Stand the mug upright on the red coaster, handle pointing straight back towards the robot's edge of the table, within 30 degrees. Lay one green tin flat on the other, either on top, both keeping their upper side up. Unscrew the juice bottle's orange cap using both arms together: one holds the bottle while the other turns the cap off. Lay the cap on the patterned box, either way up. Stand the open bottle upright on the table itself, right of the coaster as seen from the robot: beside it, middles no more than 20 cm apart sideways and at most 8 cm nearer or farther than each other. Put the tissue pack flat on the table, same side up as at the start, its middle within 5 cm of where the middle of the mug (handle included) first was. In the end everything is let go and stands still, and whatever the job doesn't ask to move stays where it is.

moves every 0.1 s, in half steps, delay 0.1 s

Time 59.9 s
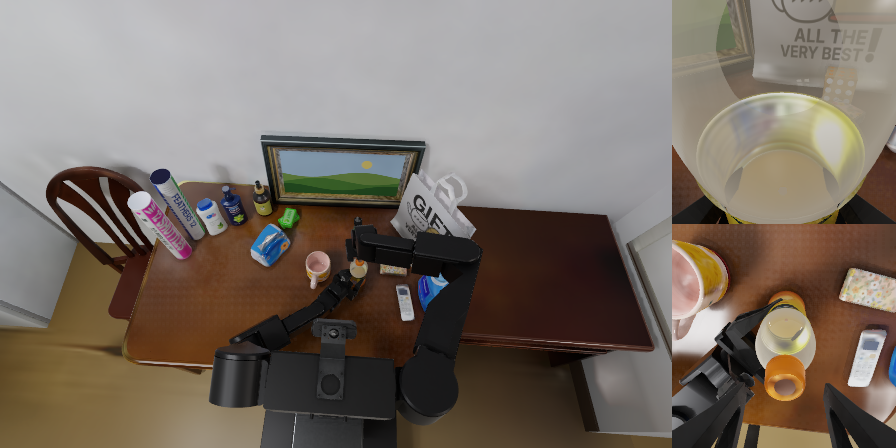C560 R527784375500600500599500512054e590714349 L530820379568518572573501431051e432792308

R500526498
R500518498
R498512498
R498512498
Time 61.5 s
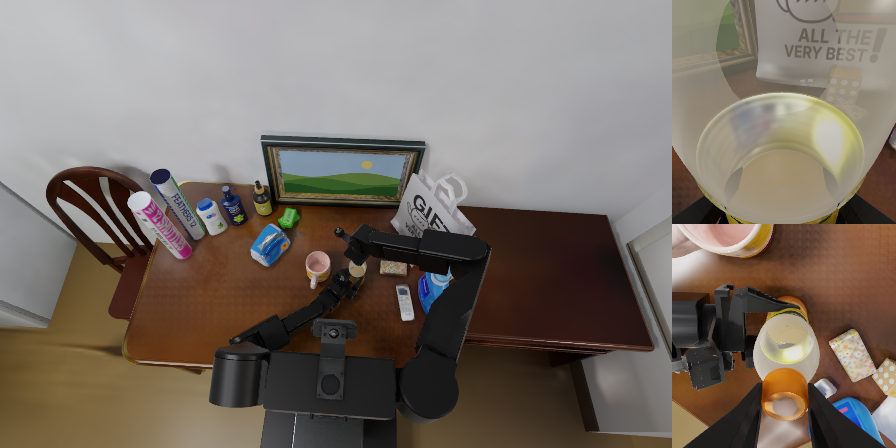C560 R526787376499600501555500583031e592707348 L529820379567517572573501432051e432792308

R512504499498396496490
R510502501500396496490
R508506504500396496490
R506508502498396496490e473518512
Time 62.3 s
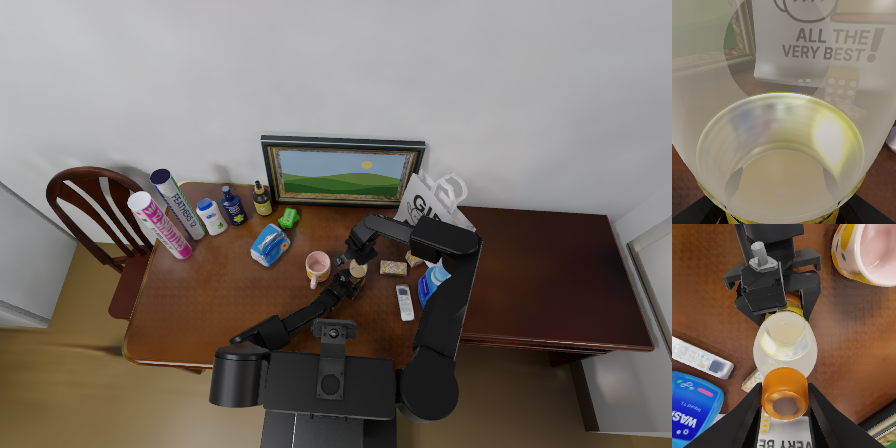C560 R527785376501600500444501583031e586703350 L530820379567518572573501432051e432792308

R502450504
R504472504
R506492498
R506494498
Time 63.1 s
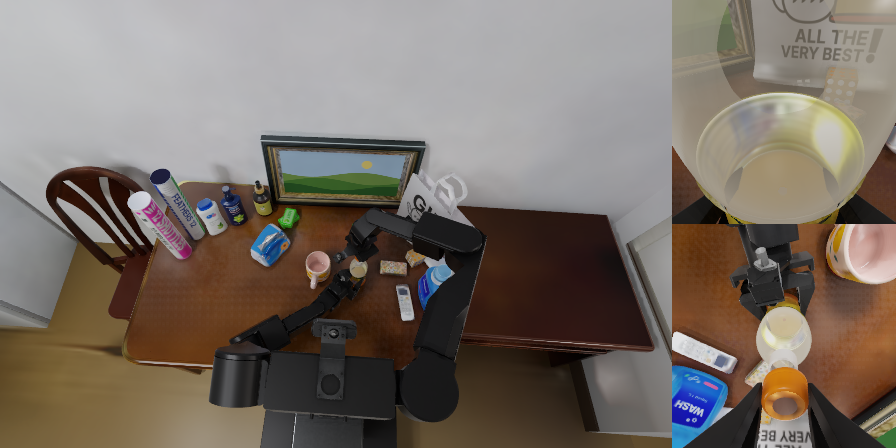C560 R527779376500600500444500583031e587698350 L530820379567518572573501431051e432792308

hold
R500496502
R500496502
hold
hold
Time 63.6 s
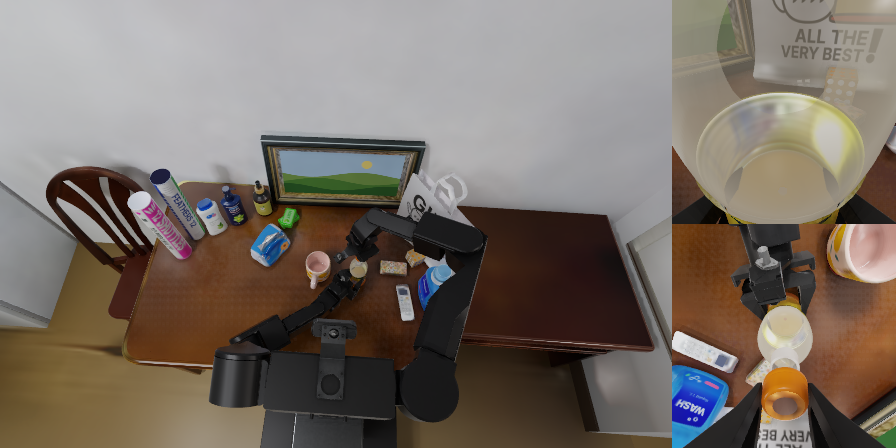C560 R527778376500600500444500583031e587698349 L530820379567518572573501431051e432792308

hold
hold
R528490500500498500490 L498500500500500500540
R554480501500496500490 L498500500500500500540
R575484510504496500490 L498500500500500500540
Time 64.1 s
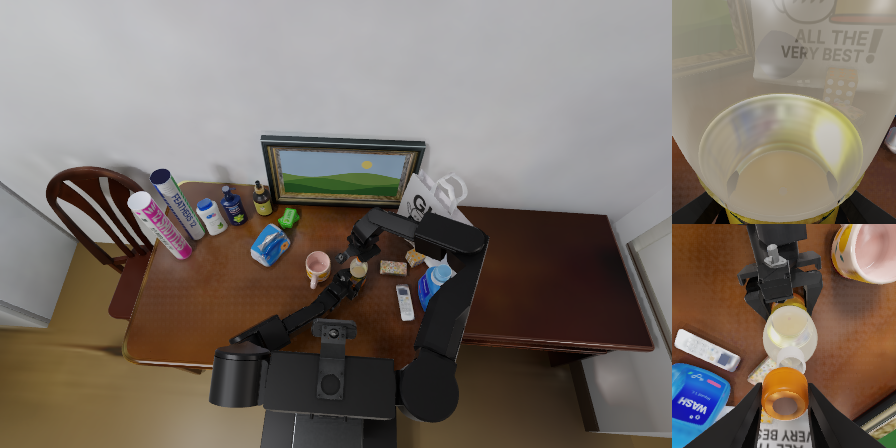C560 R530778375500600499442501582031e589698348 L530819379567517572573501431065e432792308

R573492514504496500490 L498500500500500500524
R561510513500496502490 L498500500500500500510
R559528517500496502490
R553550515496498502490
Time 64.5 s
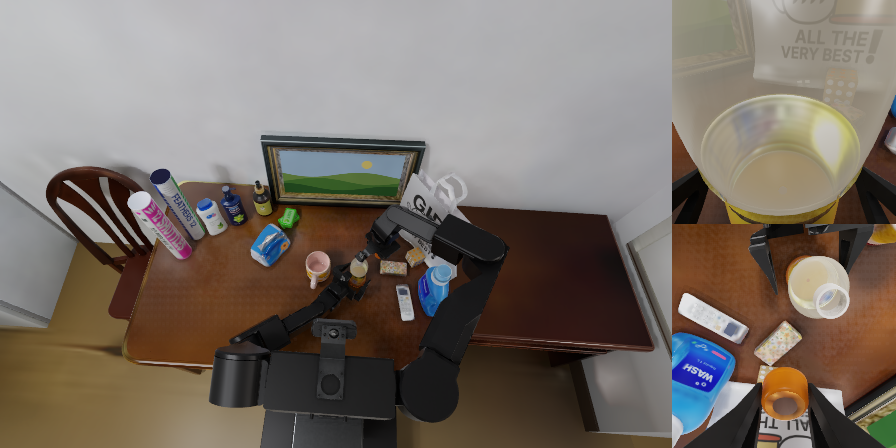C560 R545776377502600502438500578031e599699343 L530819379567517572573501431099e432792308

R551556519496500502490
R541558524498500504490 L493500490
R535562522496500504490e514562491 L485498483
R529568518496500506490e504546496 L472494466
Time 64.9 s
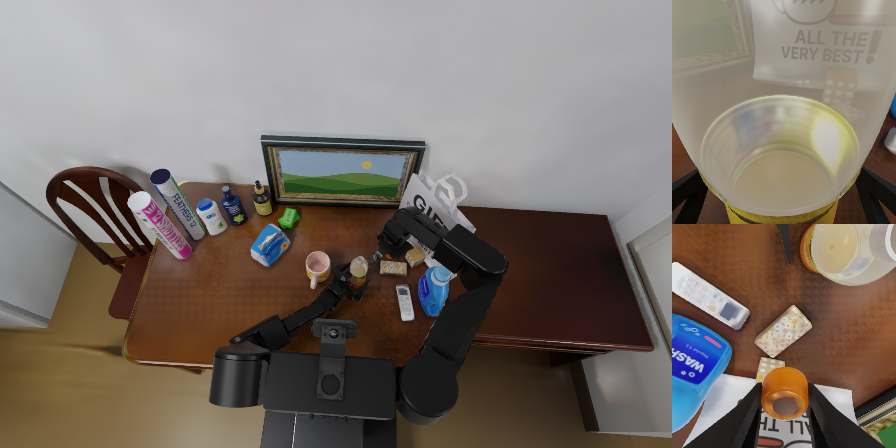C560 R555788382500600501434500575031e605713341 L530818378568517572572500431099e430792307

R531564518498498500490 L455500453
R523572511496498502490 L449502445
R525580509496496500490 L455496447
R524582507496496496490e473500518 L459488448
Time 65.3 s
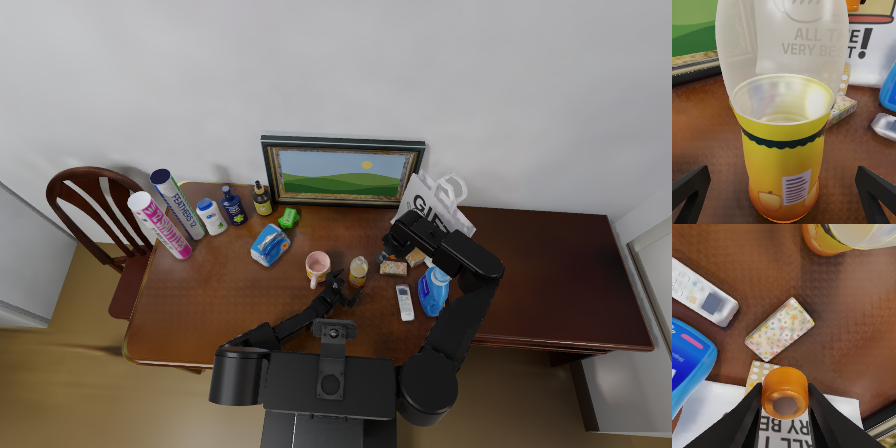C560 R561799387499600502432497573031e604718341 L521819370568518572573501431099e423792301

R524584507496496496490e469504520 L459488448
R521580509496494494490 L472494464
R515568519 L489498483
R506550508 L502496496
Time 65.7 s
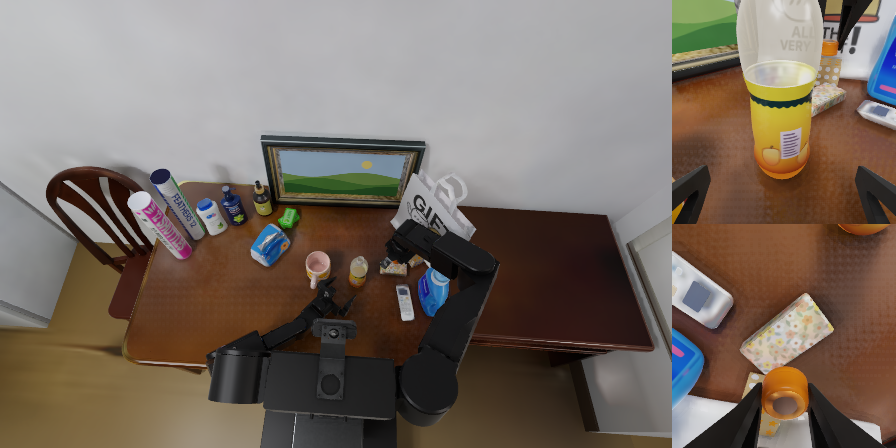C560 R565812390499600502430498571031e600719344 L516818364568518571572500431099e417791296

R506556494496498498490 L502496498
R502552500 L502496498
R502554500498496496490 L502496498
R500546496 L502496498
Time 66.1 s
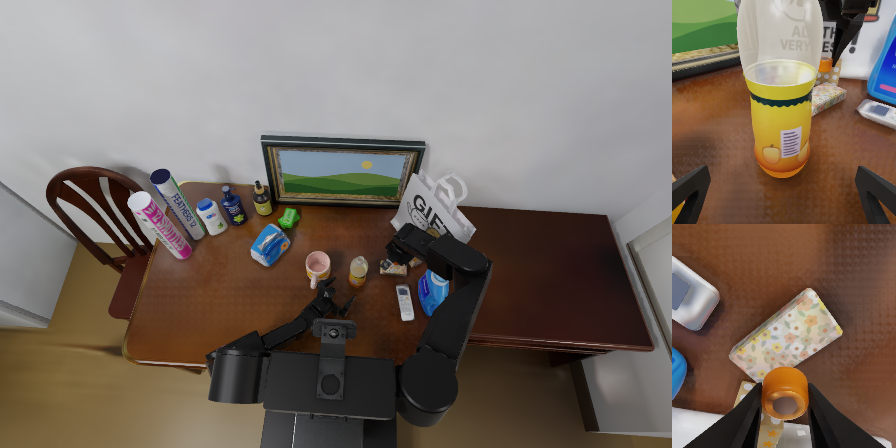C560 R566819390499600501429499570031e598722345 L516818364568518571572501431099e416791296

R500538496
R500532498
R498532496
R496530494
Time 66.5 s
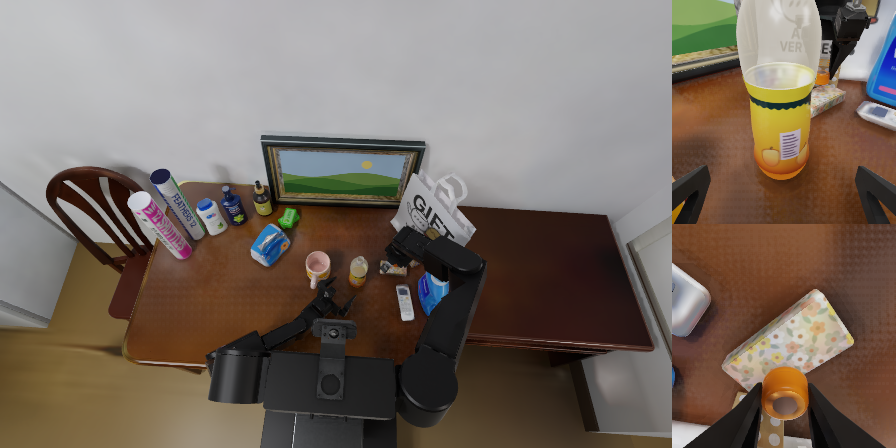C560 R566824390500600501428499570031e595725345 L516817363568518571572501431099e416791296

R496530494
R498528496
R498530494
R496524496498498498490
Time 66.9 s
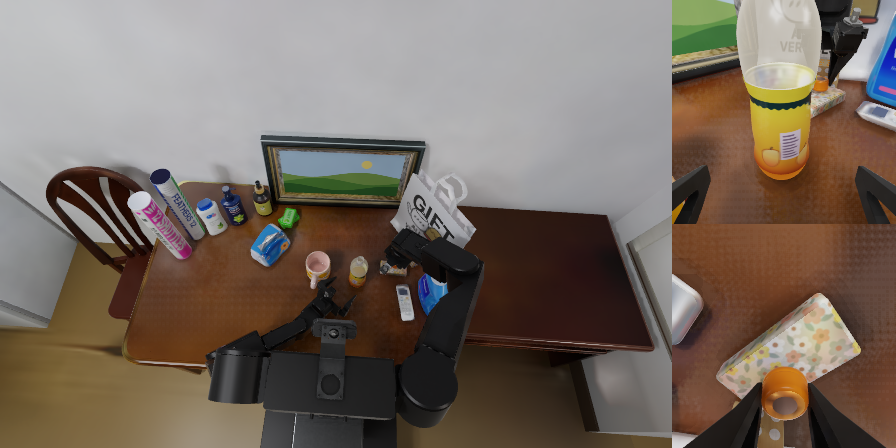C560 R566827390500600501428499570031e594727346 L516817363568518571572501431099e416791296

R496518494
R496514496
R496512496
R496512496
R498512496
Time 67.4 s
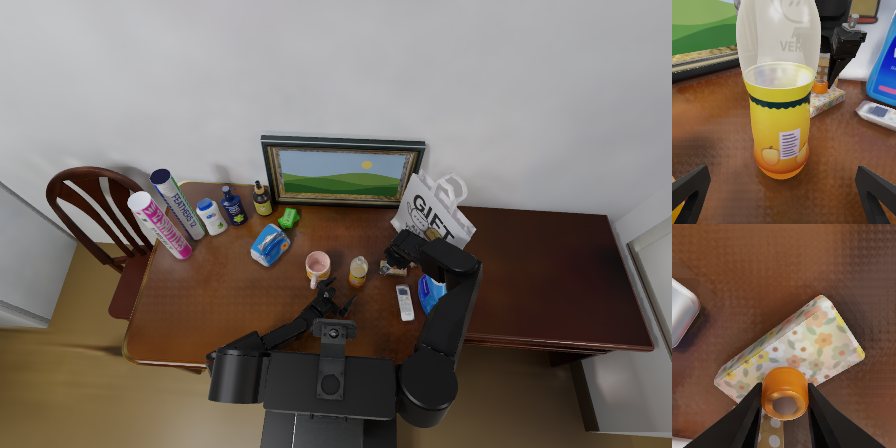C560 R566828390500600500428500569031e593728346 L516818363568518571572501431099e416791296

R496510494
R498508496
hold
hold
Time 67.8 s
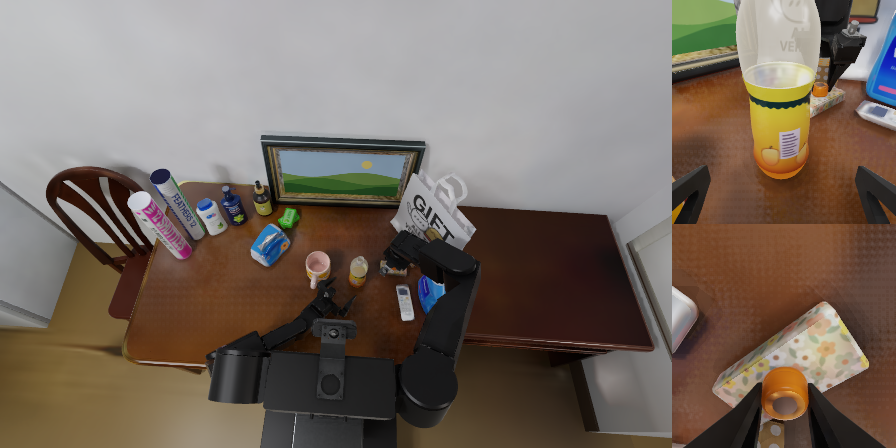C560 R566830390501600500428501569031e593729346 L516818363568518571572501431099e416791296

R500500500500500500532
R500500500500500500532
R500500500500500500529
R500500500500500500509
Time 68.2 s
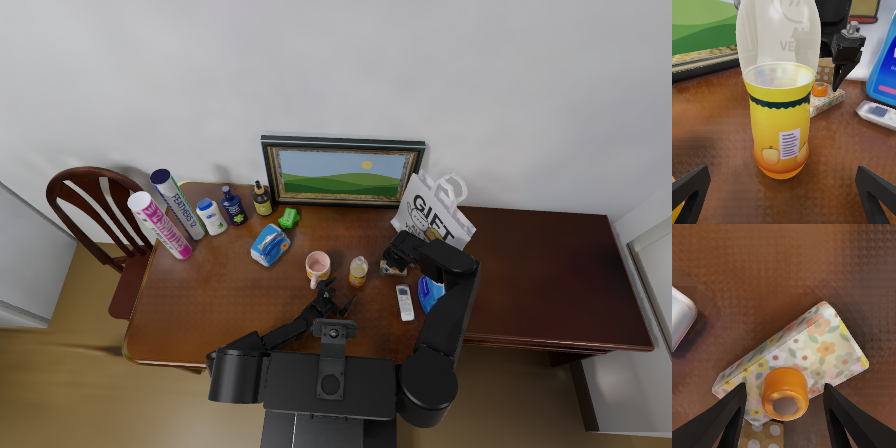C560 R566830390501600500428501569057e593729346 L516818363568518571572501431099e416791296

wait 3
R500488500
R500476500
R498450502
R496428504
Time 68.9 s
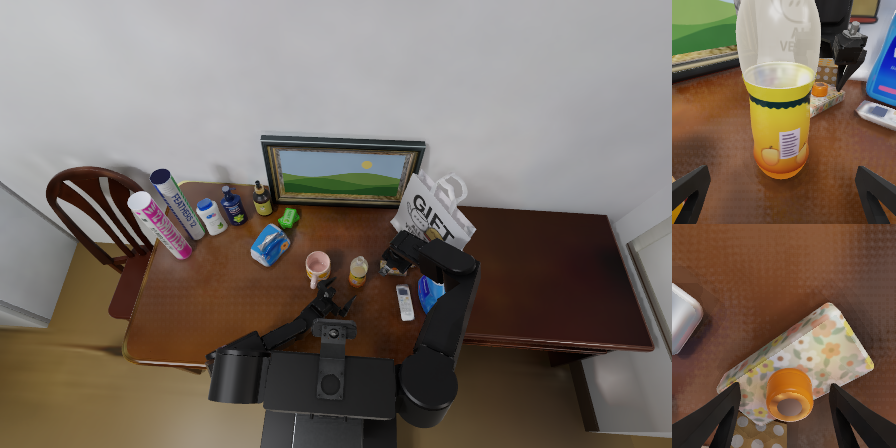C560 R566829389502600498428503569062e593728346 L516818363568518571572501431099e416791296

R501402512504500504500
R501390512504500504500
R496426508504498504500
R494464508504498504500
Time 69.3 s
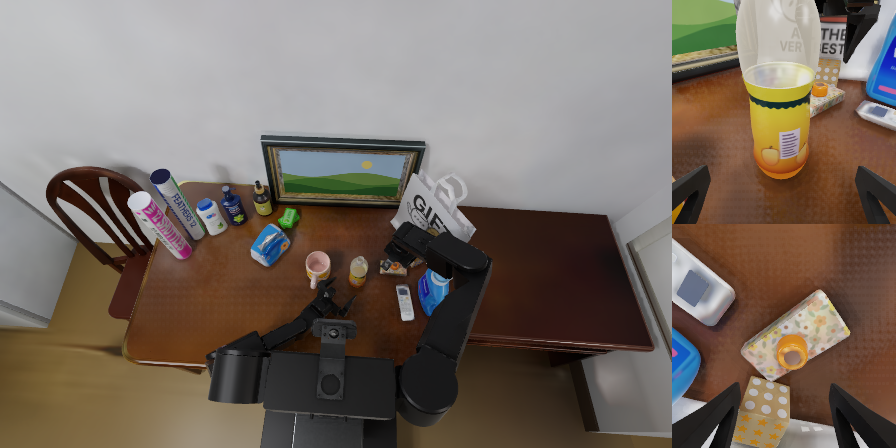C560 R566814389502600499428503569062e597720345 L516818363568518571572501431099e416791296

R498490498
R500494496
R500494496
R500494498
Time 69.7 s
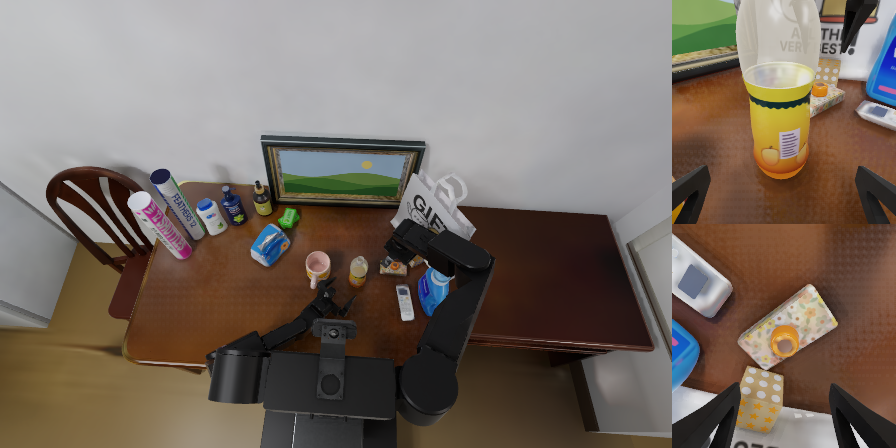C560 R566812390502600500427501568062e598717345 L516818363568518571572501431099e416791296

R502496500
R502496502
hold
hold
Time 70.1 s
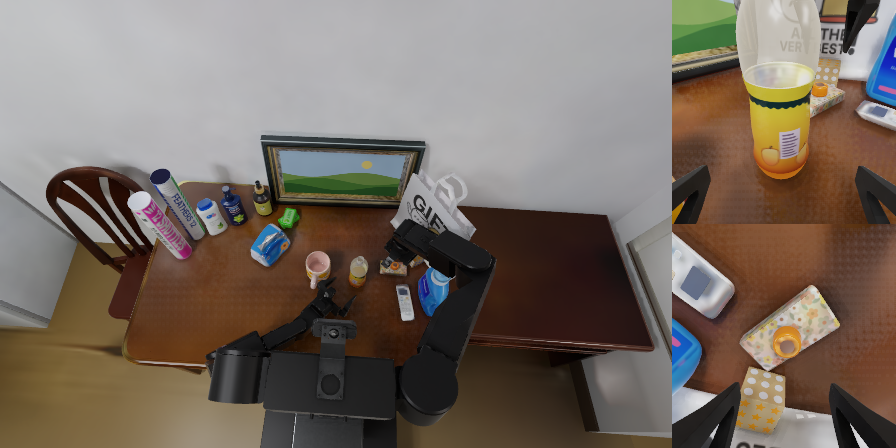C560 R566812390502600500427501569062e599717345 L516818363568518571572501431099e416791296

hold
hold
hold
hold
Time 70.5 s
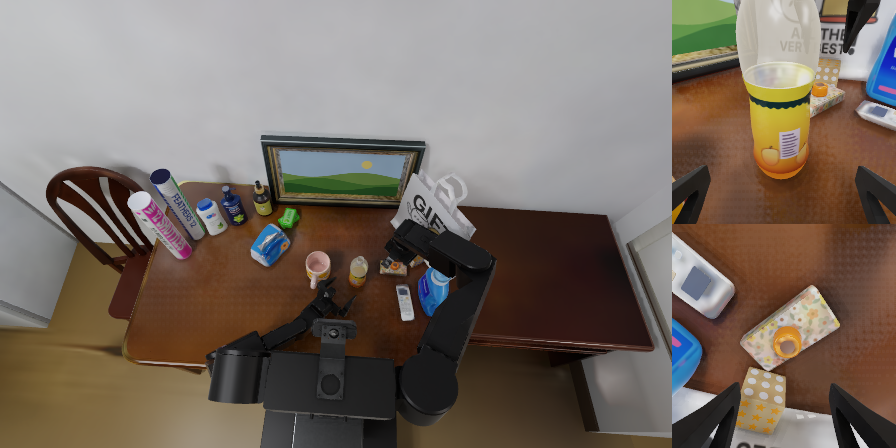C560 R566812390501600500427501569062e599717345 L516818363568518571572501431099e416791296

hold
hold
hold
hold
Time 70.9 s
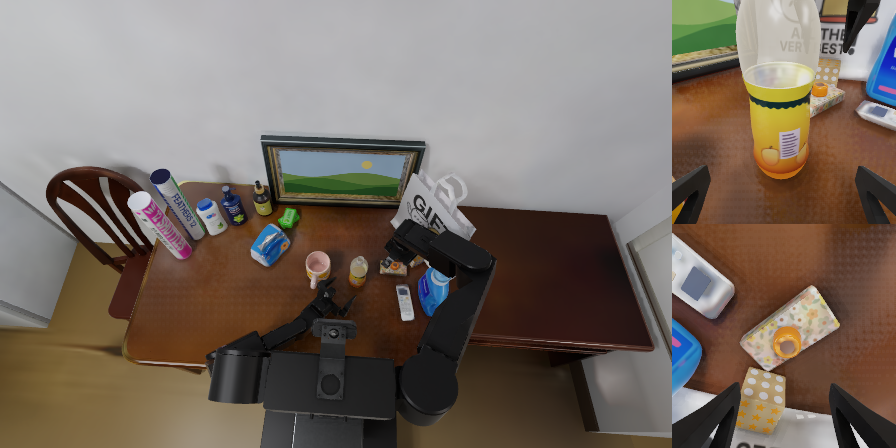C560 R566812390501600500427501569062e599717345 L516818363568518571572501431099e416791296

hold
hold
hold
hold
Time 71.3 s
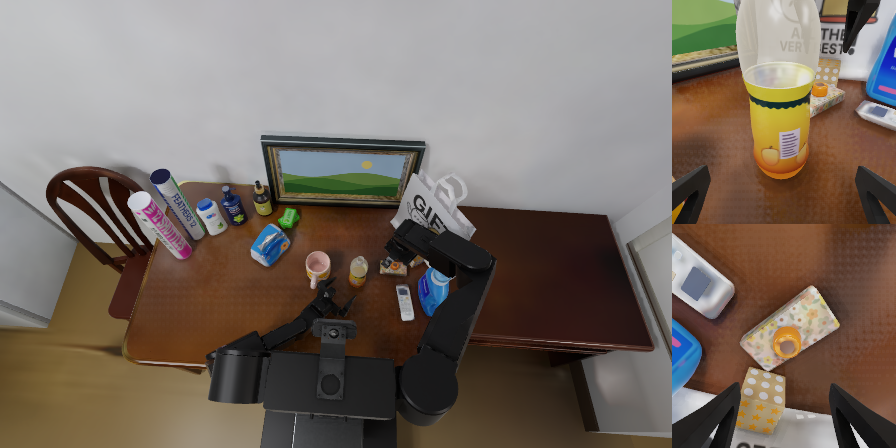C560 R566812390501600500427501569062e599717345 L516818363568518571572501431099e416791296

done
